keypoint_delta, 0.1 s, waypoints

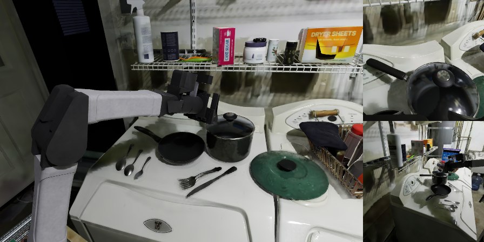R 78 353 626, 61 40 69, 76 -3 -65, 70. Camera 542, -2 50 86, 100 5 0

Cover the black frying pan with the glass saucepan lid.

R538508503518481503514487485
